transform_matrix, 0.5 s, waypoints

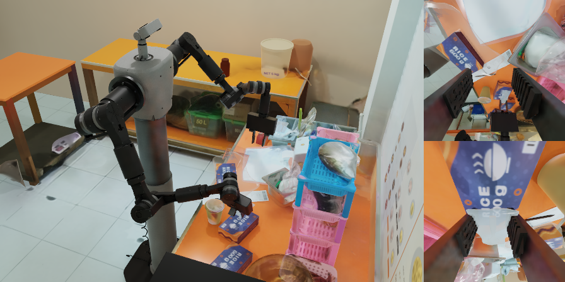R 557 -256 108, 8 31 -95, -95 30 1, 33. L 545 102 261, -3 -21 -98, 99 -15 0, 47. Camera 861 -1478 1359, -28 78 -56, 94 34 0
right matrix: -0.287 -0.954 0.085 0.557 -0.903 0.299 0.307 -0.256 -0.318 0.012 -0.948 0.108; gripper: 0.033
left matrix: 0.143 0.989 -0.030 0.545 0.966 -0.146 -0.215 0.102 -0.217 0.002 -0.976 0.261; gripper: 0.047

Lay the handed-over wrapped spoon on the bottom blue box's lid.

right matrix: -0.313 -0.946 0.084 0.549 -0.901 0.324 0.288 -0.291 -0.300 0.015 -0.954 0.085; gripper: 0.028
left matrix: 0.141 0.990 -0.030 0.544 0.965 -0.144 -0.220 0.100 -0.222 0.002 -0.975 0.258; gripper: 0.048
